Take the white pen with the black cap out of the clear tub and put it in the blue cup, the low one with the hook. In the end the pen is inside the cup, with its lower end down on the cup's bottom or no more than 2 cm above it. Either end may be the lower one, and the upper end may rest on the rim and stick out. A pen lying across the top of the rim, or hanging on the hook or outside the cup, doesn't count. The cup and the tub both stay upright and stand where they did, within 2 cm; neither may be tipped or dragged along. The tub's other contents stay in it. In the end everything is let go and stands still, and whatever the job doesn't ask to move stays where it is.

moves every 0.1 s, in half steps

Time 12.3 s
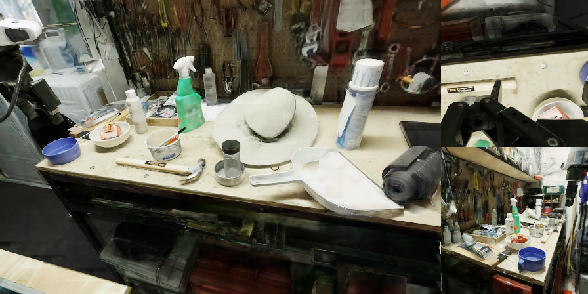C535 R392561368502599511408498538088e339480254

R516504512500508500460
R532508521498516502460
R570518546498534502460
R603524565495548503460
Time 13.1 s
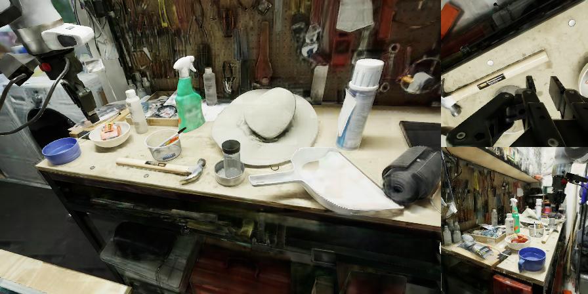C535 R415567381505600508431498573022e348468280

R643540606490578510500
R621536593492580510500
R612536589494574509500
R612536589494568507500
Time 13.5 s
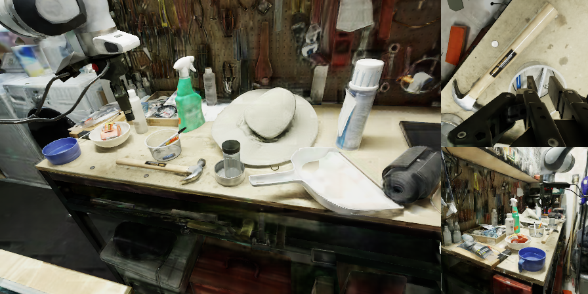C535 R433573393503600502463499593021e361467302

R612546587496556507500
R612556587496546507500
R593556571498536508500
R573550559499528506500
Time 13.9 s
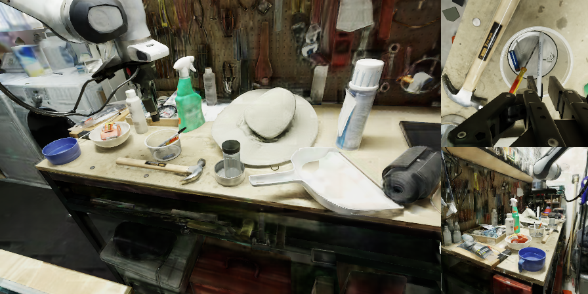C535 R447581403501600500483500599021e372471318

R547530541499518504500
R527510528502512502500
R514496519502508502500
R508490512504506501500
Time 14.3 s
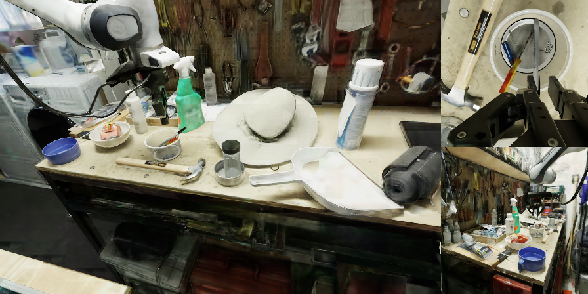C535 R451585406501600499488501599021e376474323

R504490509
R503492507
R503492505
R503494503
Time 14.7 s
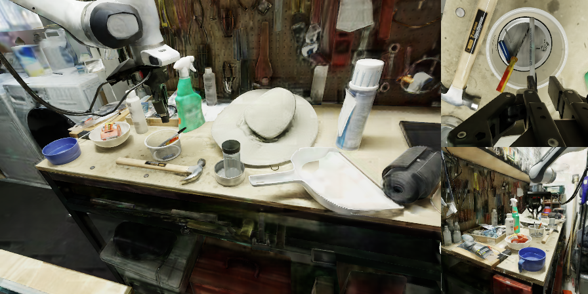C535 R451584407501600500490500599021e376474323

hold
hold
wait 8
R493524496
R489546496
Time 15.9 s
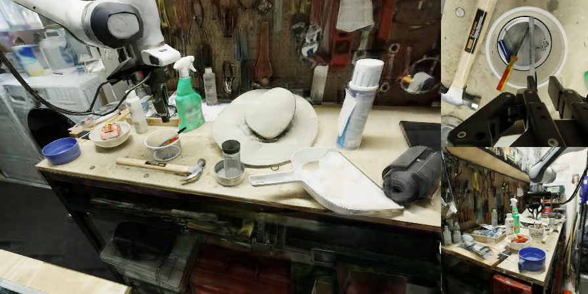C535 R451585407500600500490500600021e377474324

R489570496
R492584498
R495588503
R499586506
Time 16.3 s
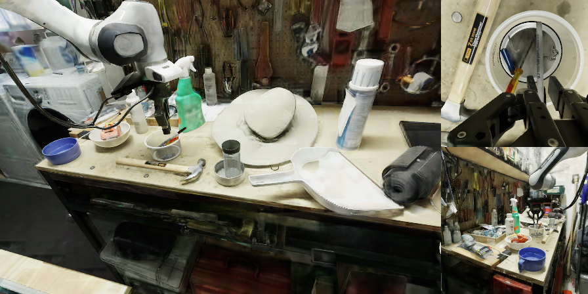C535 R450596406499600498491502600021e379476327

R499568506
R498550508
R498530508
R498518508
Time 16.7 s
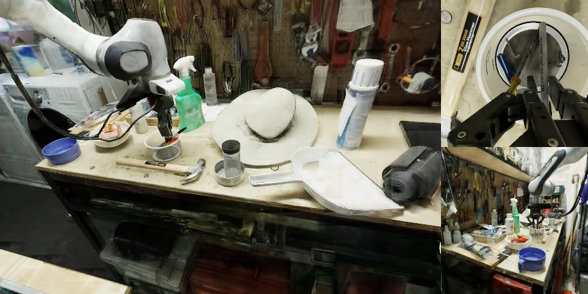C535 R450603406499600498491502600021e381478330

R497510505505500497500
R497506505
R497504505505498497500
R499504506505498497500
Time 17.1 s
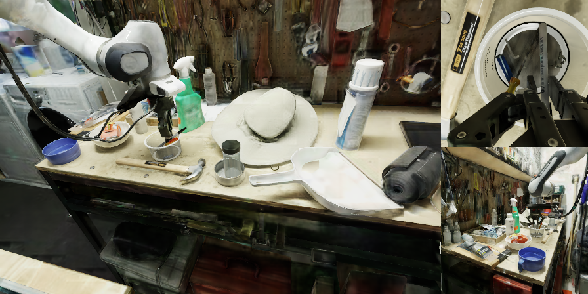C535 R450604406499600498491502600021e382479330

R499504506505498497500
R497504503
R496502501
hold
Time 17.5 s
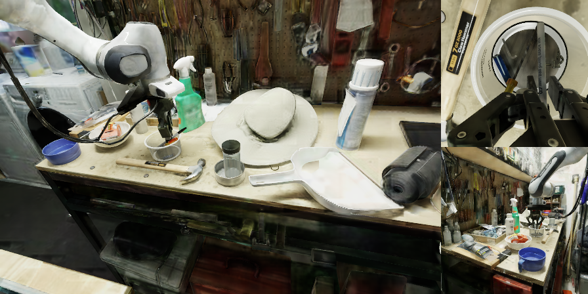C535 R450605406500600500491500600021e382479330

hold
R498496500
R498494498
R498494498
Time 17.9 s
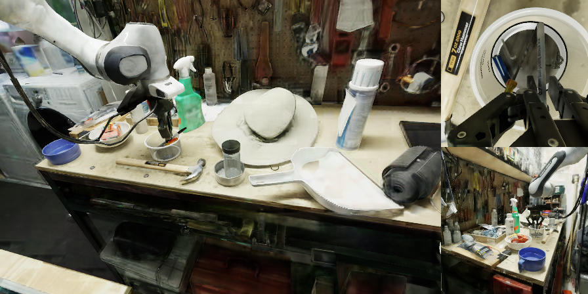C535 R450605407500600500491500600021e381479330

R498494498
R498494498500500500479
R498496498500500500479
R498496498500500500481
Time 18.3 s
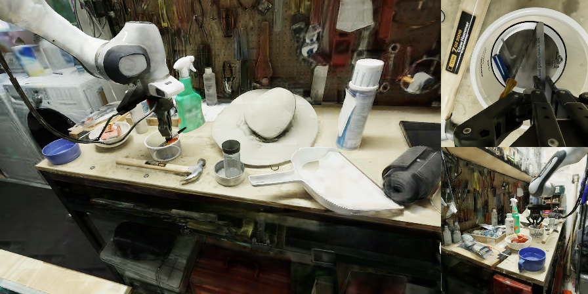C535 R450604407500600500490500600008e381478330

R498498498500500500492
R498498498500500500493
R500498498500500500493
R504478501
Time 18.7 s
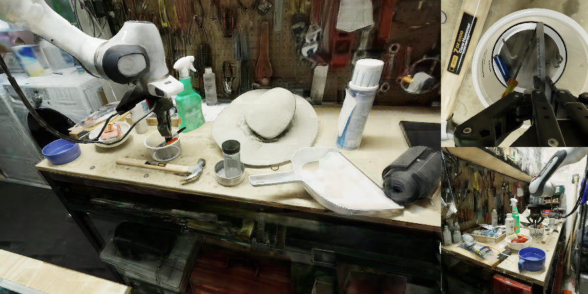C535 R450604406500600500490500600008e381478329

R508458502
R506418499
R505384497
R491356496
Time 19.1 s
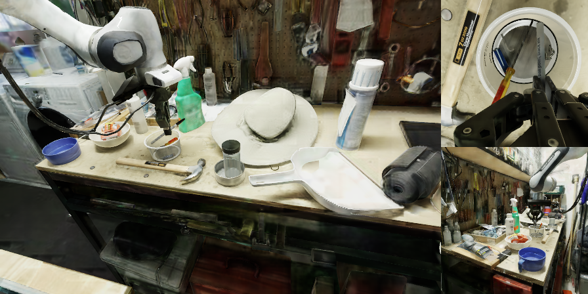C535 R450594407500600502490498600008e378475326

R477342495
R429372495
R386408496493502503493
R346454496491502502493
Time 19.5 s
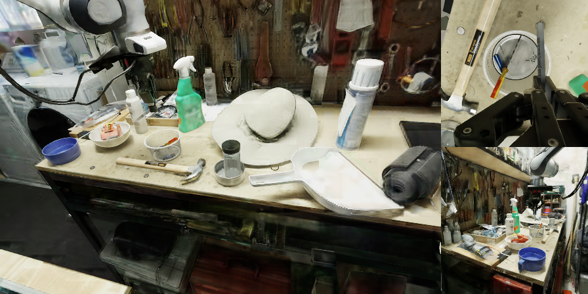C535 R440575408499600504489496599008e370470317

R322488491492504500493
R315506485492504500493
R316510479492504498493
R320508480495504497493
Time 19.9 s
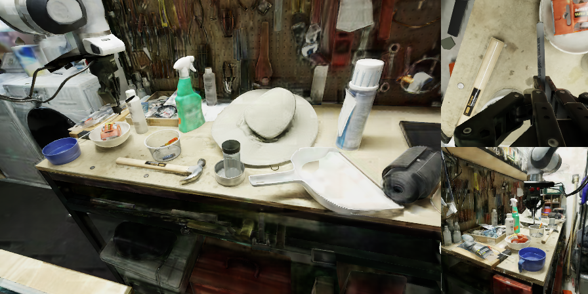C535 R411575409495600501488499599008e362467309

R323504485497504495493
R324506489499506496493
R325508496500506498493
R337522498502506498493
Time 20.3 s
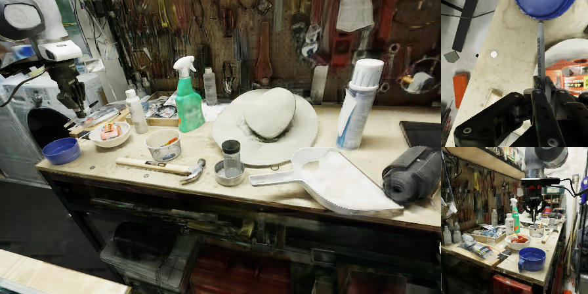C535 R383576408495600499488501599008e355466301

R349532501502506498493
R387536501502506498493
R418534503502506498493
R458520505502508498493
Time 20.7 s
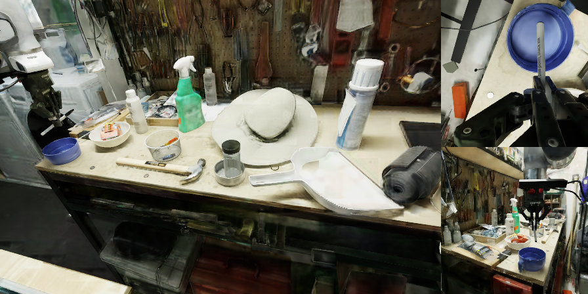C535 R364582407496600499487501599008e352466299

R484510509502508498493
R498500510502506500493
R499498512502506500493
R499496512
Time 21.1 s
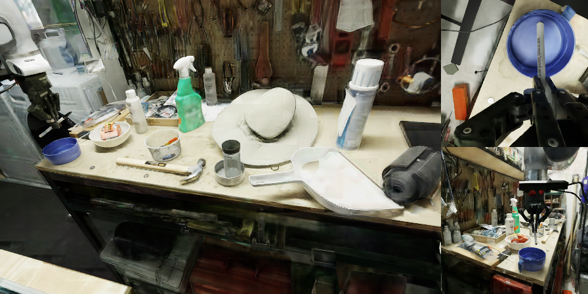C535 R363583406496600499489500599008e352466299

R501496513
R502498511
R500498508
R501498506
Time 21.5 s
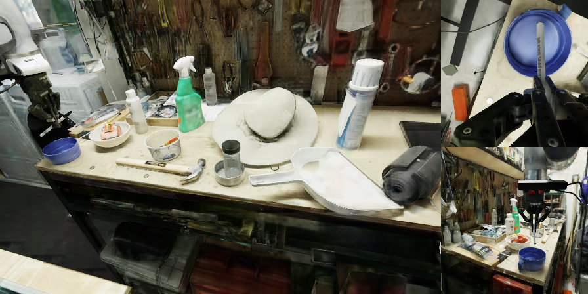C535 R363582407496600500491500600008e352466299

R501498506
R501498506
R501500504
hold
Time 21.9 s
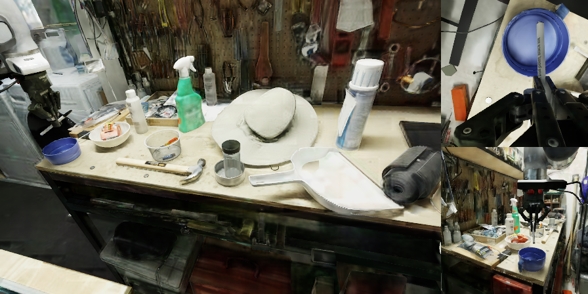C535 R363582408496600500491499600008e352466299

hold
hold
hold
hold
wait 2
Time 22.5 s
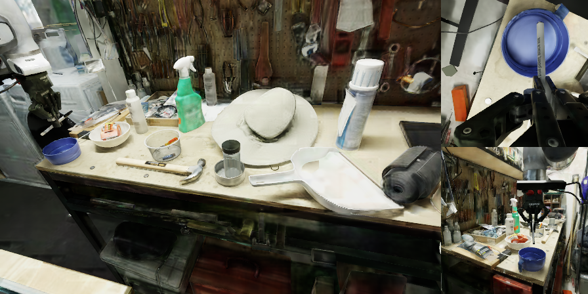C535 R363582408496600500491500600008e352466300

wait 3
R498520500
R495542503
R495574503
R497600505
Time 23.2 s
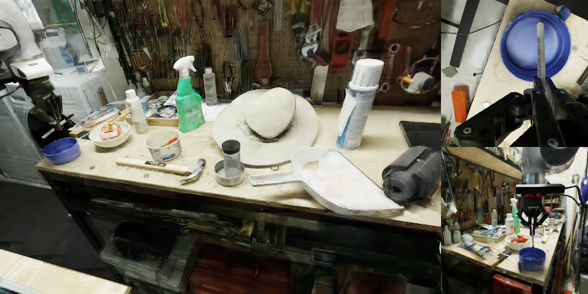C535 R362587409495600499490500600008e353466304

R500610502
R502608500
R504582499
R504558499
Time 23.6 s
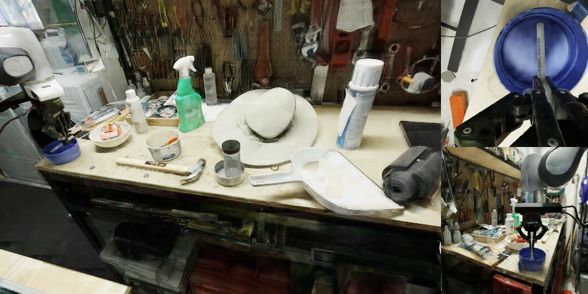C535 R361601409494600498491501600008e356468313

R504536499503498495493
R505522497503498495493
R505512497503498495493
R505506495503500495493
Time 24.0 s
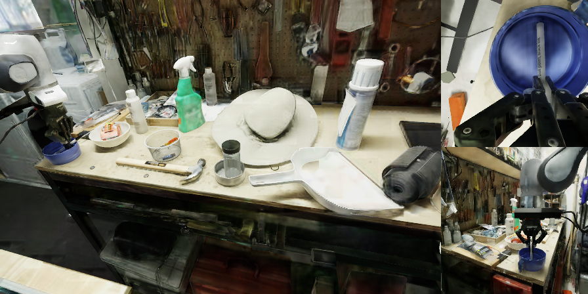C535 R361605409494600498491501600008e357468316

R507504495503500495493
R507504495503500495493
R507504495503498495493
R505504495
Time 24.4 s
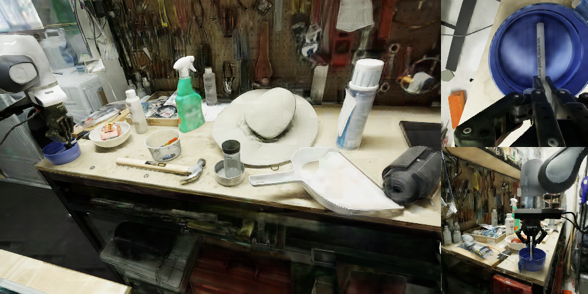C535 R362605409495600499491501600008e357468316

R501502494
R501500496
R501498496
R500496498
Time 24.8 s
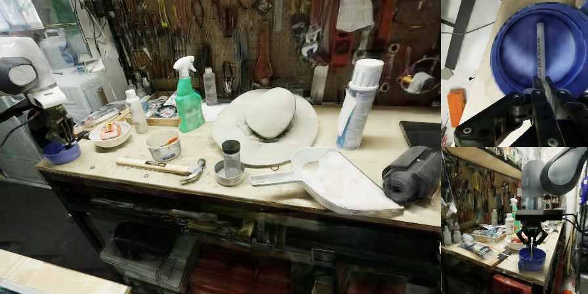C535 R362606409496600499490500600008e357468316

R500496498
R500494498
R500494498
R500496498
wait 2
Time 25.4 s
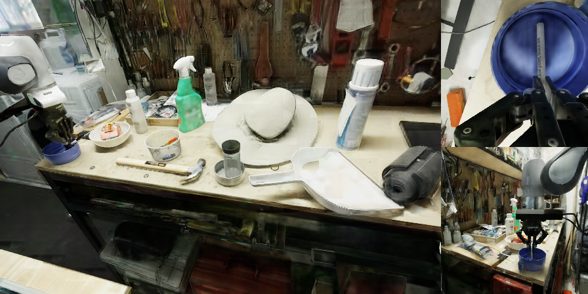C535 R362605409496600500490500600008e357468315

hold
R500500500500500500514
R500500500500500500514
R500500500500500500513
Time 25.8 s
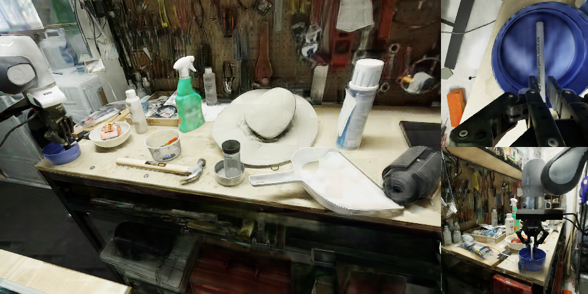C535 R362605409496600500490500600019e356468315

hold
R500482500
R500464500
R500426500500500500540
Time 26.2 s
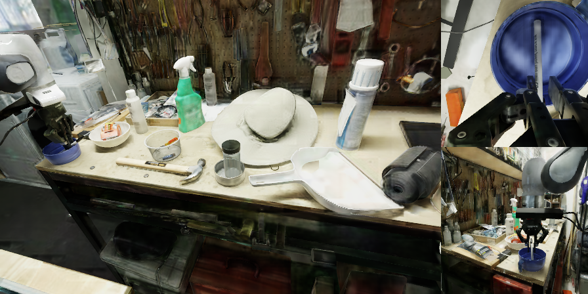C535 R362603409497600501490499600022e356468313

R499392496498500502540
R497370495498500502540
R495358497497500503540
R490382498499500506540
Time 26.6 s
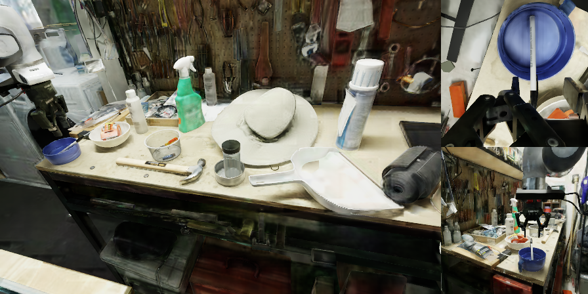C535 R363587409499600501490499600057e353466303

R488410498498500508535
R488448499496500507525
R488476499496500509516
R489492502496500509506
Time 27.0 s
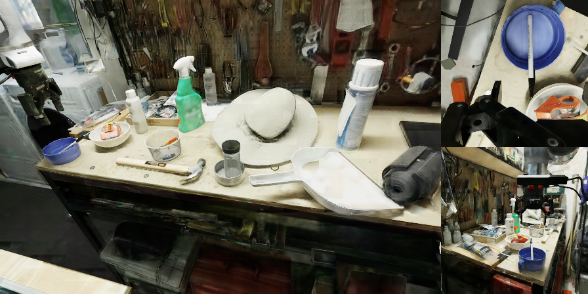C535 R363578408500600502491498600088e351466297

R489498504496498509500
R489498504496498509500
R489498504496498509500
R491498506496498507500
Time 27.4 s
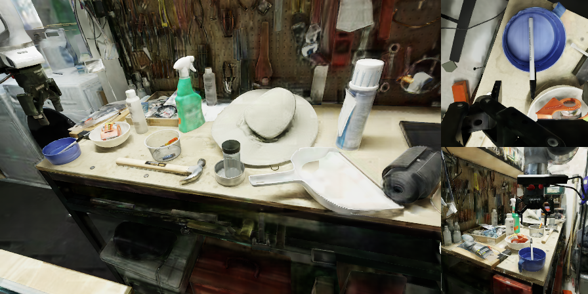C535 R363578408498600501491499600088e351466297

R492498507497498505500
R494500507
R494504507
R495504505
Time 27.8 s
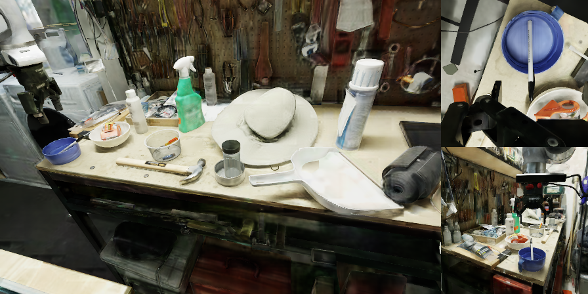C535 R362577409496600500491500600088e351466298

R496504501
R498500500
hold
hold
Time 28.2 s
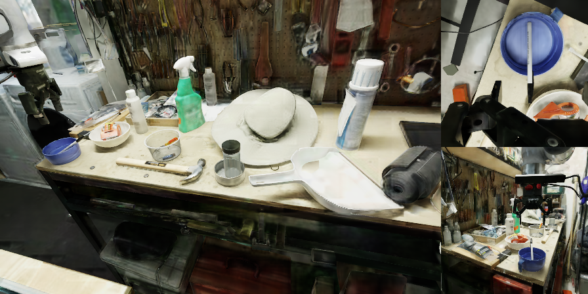C535 R362578409496600500490500600088e352466299

hold
hold
hold
hold
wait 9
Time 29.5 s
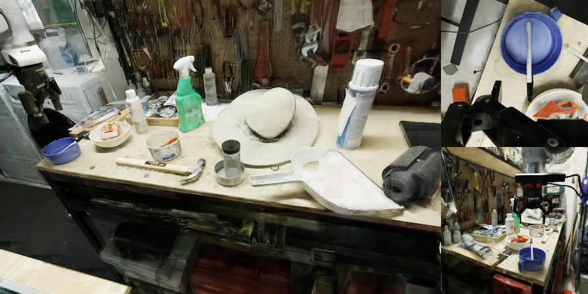C535 R362577409496600500490500600088e351466298

done
